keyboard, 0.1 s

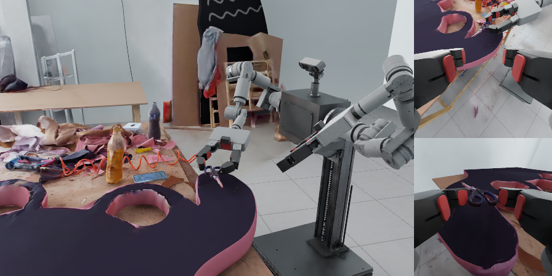R 27 664 1432, -37 28 -88, -92 0 39, 54. L 299 525 1214, -58 71 40, 57 0 82, 106. Base. Head 0 35. Camera 831, 0 34 94, 100 0 0

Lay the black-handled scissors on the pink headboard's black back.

R> d4 s19 k1 q1 x11
